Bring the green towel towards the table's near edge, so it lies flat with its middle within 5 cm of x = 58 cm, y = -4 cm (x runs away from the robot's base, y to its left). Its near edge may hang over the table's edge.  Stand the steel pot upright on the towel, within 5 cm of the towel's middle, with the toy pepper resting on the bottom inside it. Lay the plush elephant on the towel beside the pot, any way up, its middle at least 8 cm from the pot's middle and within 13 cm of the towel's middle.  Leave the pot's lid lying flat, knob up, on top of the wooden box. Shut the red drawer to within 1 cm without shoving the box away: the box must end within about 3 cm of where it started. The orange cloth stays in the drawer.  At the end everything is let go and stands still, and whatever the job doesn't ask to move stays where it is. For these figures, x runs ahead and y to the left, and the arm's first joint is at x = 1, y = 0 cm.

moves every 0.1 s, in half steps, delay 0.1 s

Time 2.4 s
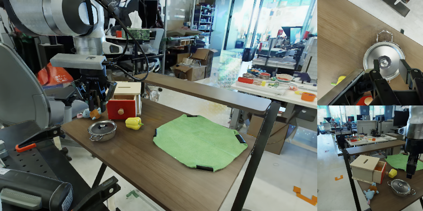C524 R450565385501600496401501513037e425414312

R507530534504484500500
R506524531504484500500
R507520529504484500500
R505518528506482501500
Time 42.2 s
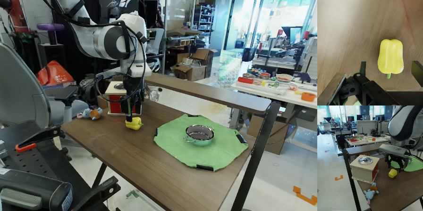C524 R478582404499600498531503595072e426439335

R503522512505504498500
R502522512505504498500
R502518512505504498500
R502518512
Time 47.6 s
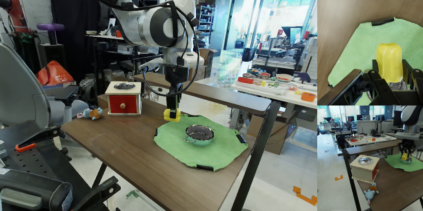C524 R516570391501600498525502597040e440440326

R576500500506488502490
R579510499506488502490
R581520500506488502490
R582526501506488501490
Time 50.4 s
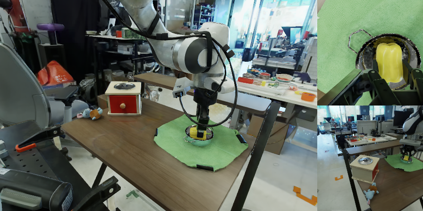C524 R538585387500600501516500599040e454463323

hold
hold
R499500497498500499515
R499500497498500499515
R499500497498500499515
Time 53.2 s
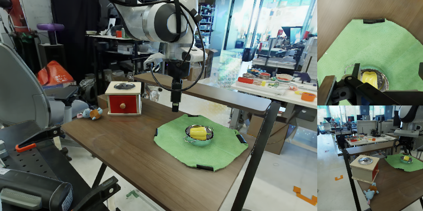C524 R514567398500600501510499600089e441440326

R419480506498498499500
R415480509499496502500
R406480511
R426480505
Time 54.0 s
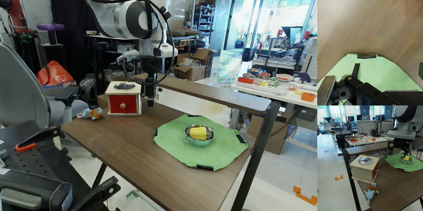C524 R493565405500600500504500600089e432433328

R422480508500498500500
R420480509500498500500
R409480513500496500500
R429480508
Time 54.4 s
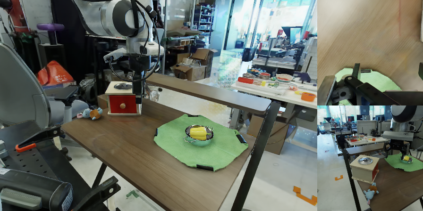C524 R482565408500600500501500600089e427431328

R424480510
R422480510500498500500
R411480514500498500500
R431482507
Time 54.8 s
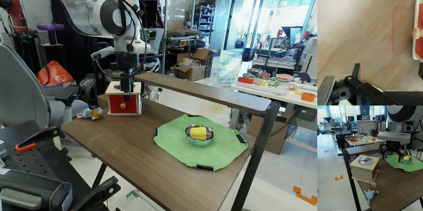C524 R471564412500600500498500600089e423429329

R428482510500498500500
R424482510500498500500
R413480515500496500500
R432482510
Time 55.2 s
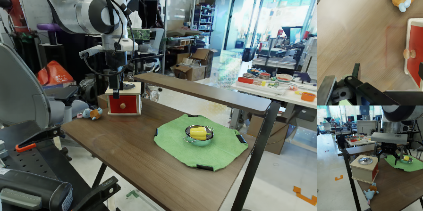C524 R460563415500600500495500600089e419427330

R428480510498498499500
R425480511498498499500
R418482512498498499500
R433482508
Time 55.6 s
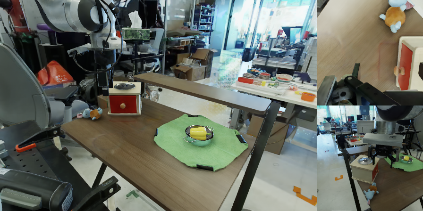C524 R449562419500600500492500600089e414427331

R439482504499498502500
R449482502
R454482500497498501500
R457484499
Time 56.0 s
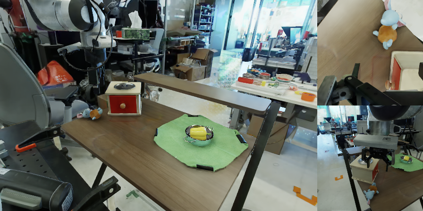C524 R441562422500600501490499599089e411426331

R462484497498498499500
R467484495
R474484495
R476484494497500501500
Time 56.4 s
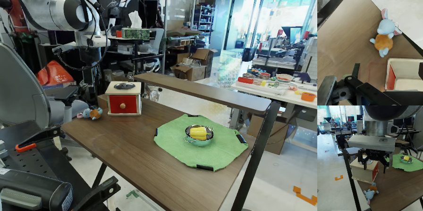C524 R436562424500600501488499599089e409426332

R476484494
R476484494497498501500
R478484495
R483484493
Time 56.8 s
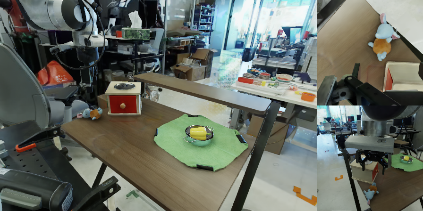C524 R433562425500600501486499599089e409426332

R489484491
R491484490
R493484491
R493484491
R494486489
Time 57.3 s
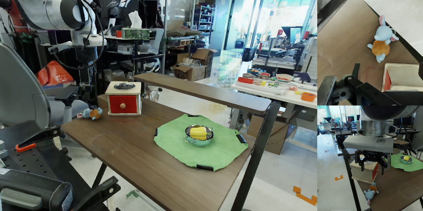C524 R432561425500600501486499599089e408426332

R494490489
R496494489
R499498493
R502502496
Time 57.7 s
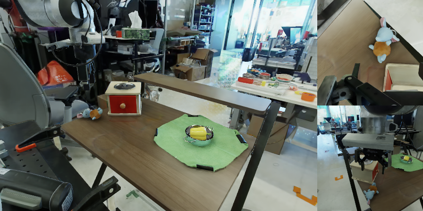C524 R431559424500600500486500599089e408425331

R503502499
hold
hold
hold
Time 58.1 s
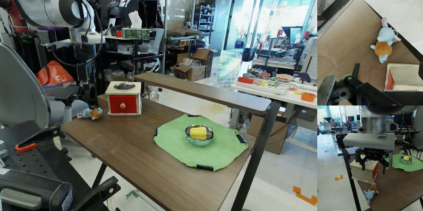C524 R431560423500600500487500599089e408425331

hold
R501522503500504500500
R500544504500510500500
R501574507500516500500
R502598512503518499500
R503596519504514500500
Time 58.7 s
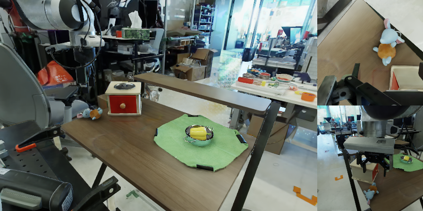C524 R431564422500600498491502600089e409426332

R505596524505514498500
R504586530505514498500
R505576535507514499500
R506558535507512499500
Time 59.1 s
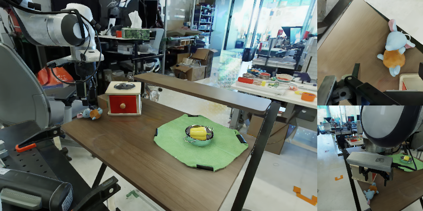C524 R431575420500600497497503600089e409432336

R505552535507510499500
R505548533507510499500
R505544533507510499500
R504542530505508498500
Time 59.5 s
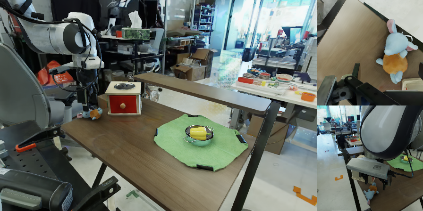C524 R431581421499600497502503600089e410436339

R505540528505508498500
R505538528505506498500
R505538528507504499500
R505538528507502499500
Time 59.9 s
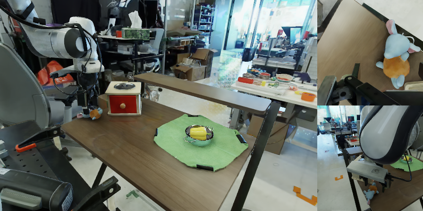C524 R431584421499600497504503600089e410439340

R505534528505502498500
R506528527505502498500
R506522527505502498500
R506518527505502498460
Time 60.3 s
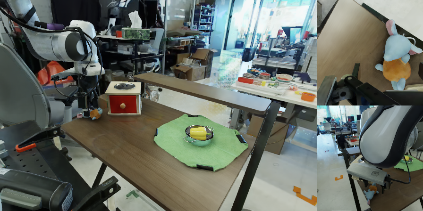C524 R431587422499600497505503600089e410441341

R505518524505502498460
R505518524505502498460
R505518519505500498460
R504514515503500497460
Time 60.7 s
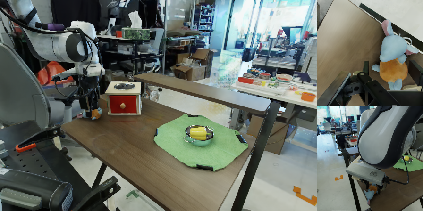C524 R431587423499600498506502600059e410442342

R503508508503498499460
R503502503501498498460
R502496501500498500467
R501496498500498500470
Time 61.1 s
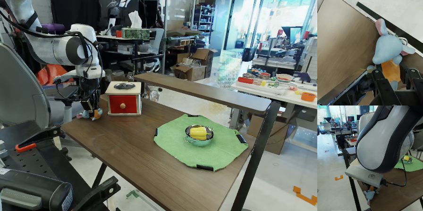C524 R431589425500600500506500600031e409444343

R502496496500498500470
R500496496500500500470
R500496496
R498498495
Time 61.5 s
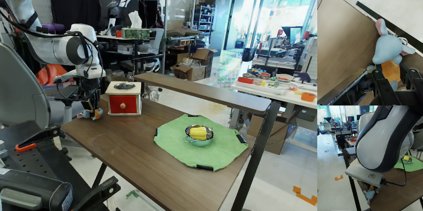C524 R432589425500600500506500600031e409444343

R498498495
R498498495
R498498495
R498498495
R498498495
R498496495
R498496495
R499496497
R499496497
R499496497
R499496497
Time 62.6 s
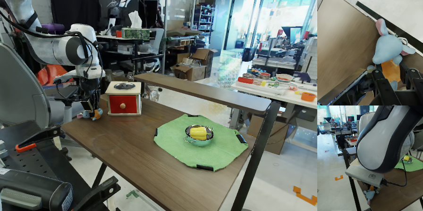C524 R431589425501600500506500600031e409444343

hold
hold
hold
hold
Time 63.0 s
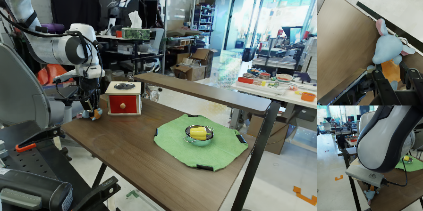C524 R431589425500600500506500600031e409443342

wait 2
R500478500
R500456500
R510430482499496502490
R520412463
R535426435497492501490
R546446415495490502490
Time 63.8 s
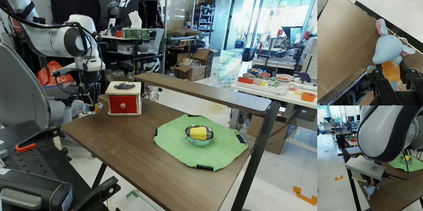C524 R433580424501600502505498600031e409438339

R550468404495490502490
R563484414497490503490
R572492429499490502490
R579496443502488501490
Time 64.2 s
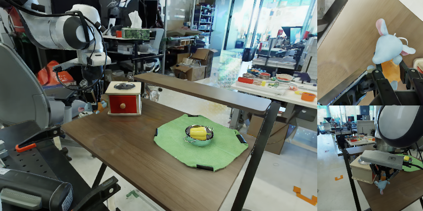C524 R441575412500600499502501600030e412429333

R586498459502488501490
R589498471502488501490
R591498481503488499490
R594498489503488499490
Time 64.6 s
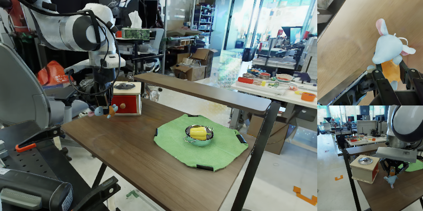C524 R454575404500600499498501600030e418428330

R597498497503488499490
R601498504502488501490
R603502508500488500490
R604508510499488502490
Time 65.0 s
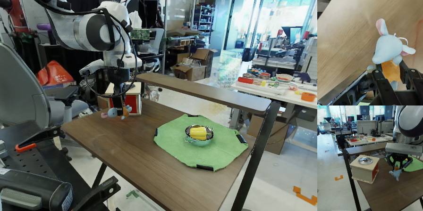C524 R468573400501600501494500600030e424428328

R604514512497488501490
R606518513497488501490
R607520514497488503490
R607522514497488503490
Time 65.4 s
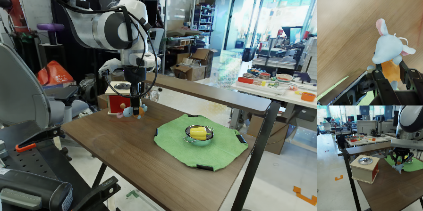C524 R482572399501600501490499599030e430430327

R609522515497488503490
R609522515497488501490
R609522515497488501490
R610528513499488502490
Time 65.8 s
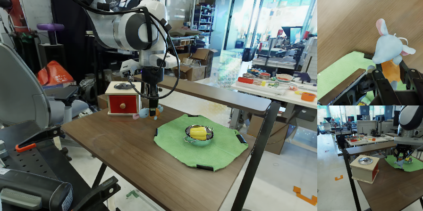C524 R497572399501600501486499599030e436435326

R608532512498488504490
R597536512497488503490
R580548513497492503490
R559556515497494501490
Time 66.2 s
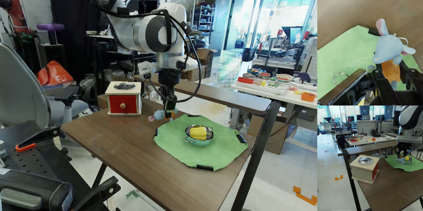C524 R510574398501600501482499598030e442442326

R544560515
R533554514
R526548511
R522542510
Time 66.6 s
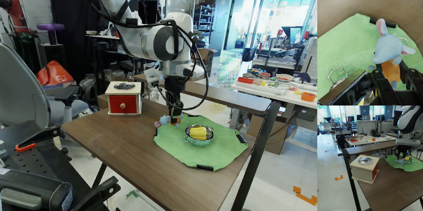C524 R514580399501600501481500598030e445449327

R520536509
R518536508
R518532508
R519532506
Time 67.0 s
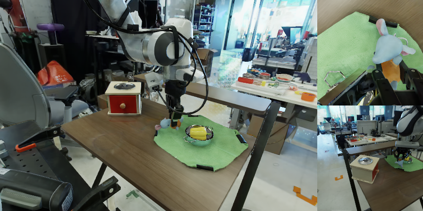C524 R515583399501600500481500598030e446452328

R519532506
R519528506
R519524506
R517520507
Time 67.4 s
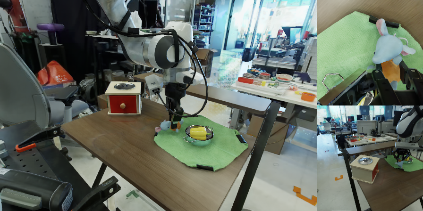C524 R515585399500600500481500598030e446454328

R517518507
R517514507
R515506506
R510498507
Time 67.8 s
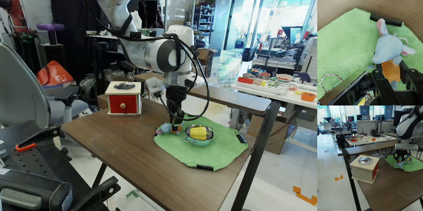C524 R516588399500600500480500598030e448456328

R504498506
R498498504
R497498501
R496498498
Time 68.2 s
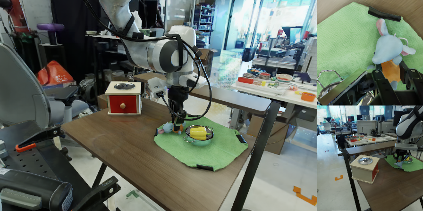C524 R518588400500600500480500598030e449458328

R496498498
R496498498
R496498498
R496498498
R496498498
R496498498
R496498498
R497498497
R499498497
R499498497
R499498497
R499498497
R499498497
R499498497
R499498497500500500538
R499498497500500500539
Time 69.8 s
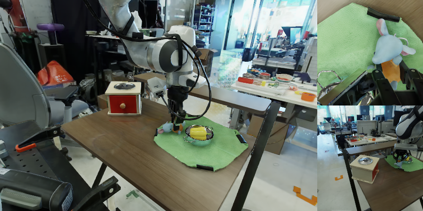C524 R517588400500600500479500598030e448458328

R499498497500500500538
R499498497500500500528
R501496498500500500518
R501496498500500500508
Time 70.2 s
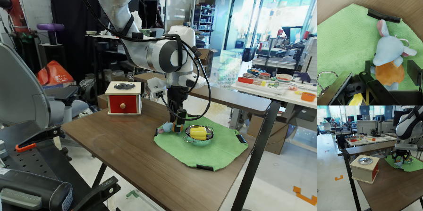C524 R517588400500600500479500598065e448458328

R501496498
hold
hold
hold
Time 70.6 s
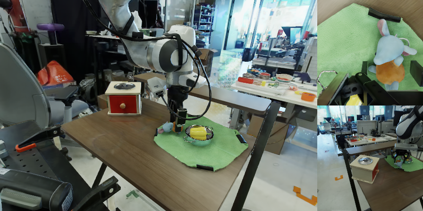C524 R517588400500600500479500598068e448457328

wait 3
R499478502
R501458503
R501426492500492500500
R500404480500482500500
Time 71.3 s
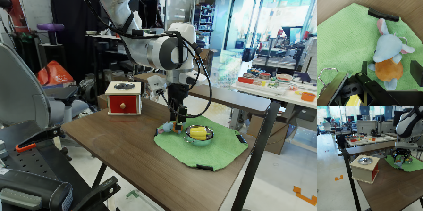C524 R518585400500600500479500598068e448455327

R502426435499468502500
R503456392499456502500
R506492372499448502521
R504512375502444501521
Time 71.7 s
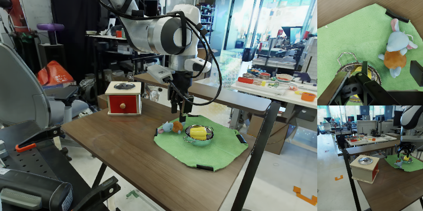C524 R519574392500600499463501593070e448445323

R501516407504442500518
R497512436505440498508
R495504472505458498500
R497498497507474499500
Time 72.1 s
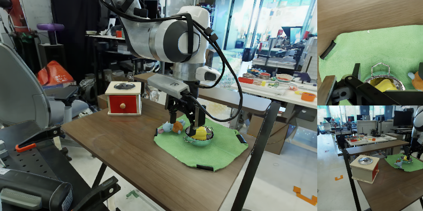C524 R520577375498600497439501579089e451439315

R500494511508488497500
R504494515506494496500
R507496514506496496500
R510498513506498496500
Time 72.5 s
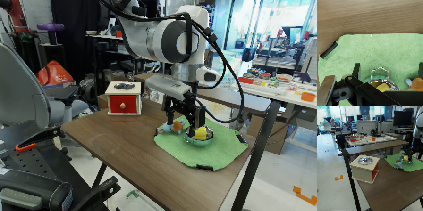C524 R518577374498600498433501575089e451438314

R509500510506498496500
R507500505
R504502502
hold
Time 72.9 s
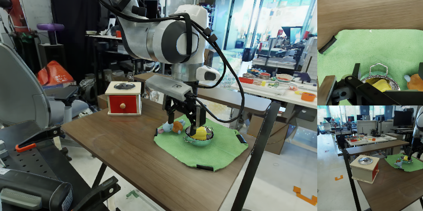C524 R519577375500600500432500574089e452438313

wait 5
R503516499
R502532501
R502558501
R504582502
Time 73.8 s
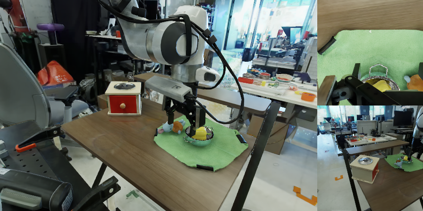C524 R519578375500600500432500574089e452438313

R506588502
R511584505
R518570508
R522558510
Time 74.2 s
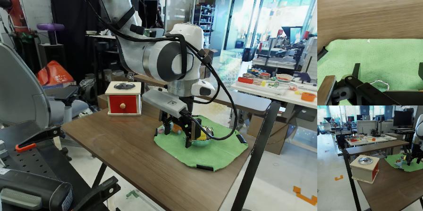C524 R516588374499600501432499573089e454443314

R524546510
R524540510
R523532508
R523530508
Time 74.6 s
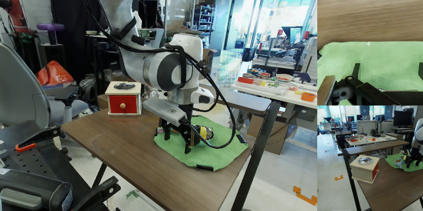C524 R517593374499600501432499574089e455447315

R516524503
R511520500
R498518490
R486516481
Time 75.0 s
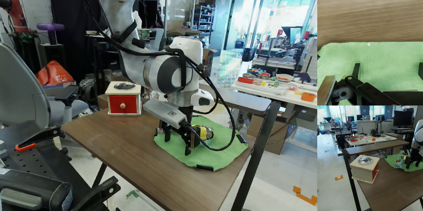C524 R517594374499600501432499574089e456448316

R468516464
R448514449
R427514431
R411514418494502504500
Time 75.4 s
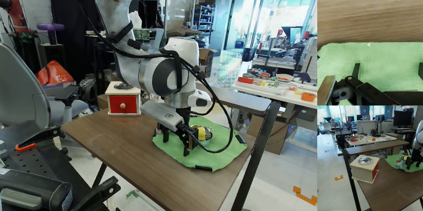C524 R515594373501600503432499573089e455446315

R424514428492504503500
R422514425492504503500
R421514422492504503500
R435514435494504504500
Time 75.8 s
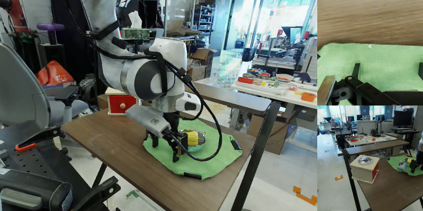C524 R506594366501600503431499572089e453440313

R427514431494506504500
R425514431495506502500
R438514438493506501500
R438514438493506501500
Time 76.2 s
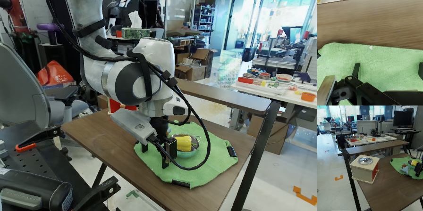C524 R497594359501600503431498572089e451436312

R442514442492506503500
R447514446493506501500
R458514456495506502500
R465514461495506502500
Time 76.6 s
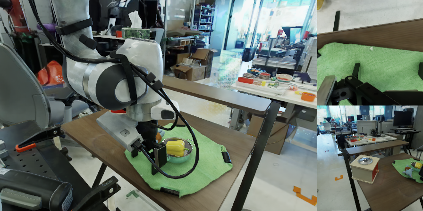C524 R490594353501600503431498572089e450433311

R469514465495506502500
R473514467493506501500
R475514467493506501500
R478512471493506501500
